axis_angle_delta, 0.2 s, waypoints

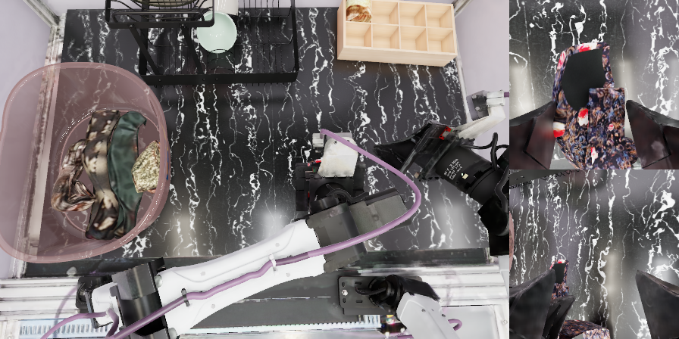R 299 -270 207, 72 42 -56, 12 -86 -49, 87. L 234 -150 135, 63 -12 -76, 1 -99 16, 69. Camera 155 8 718, 19 -2 -98, 0 -100 2

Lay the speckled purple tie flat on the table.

right position: 0.0 0.0 0.0
left position: 5.8 0.3 -4.5; rotation: 0.62 -0.14 -0.77 5.3; gripper: 2.8
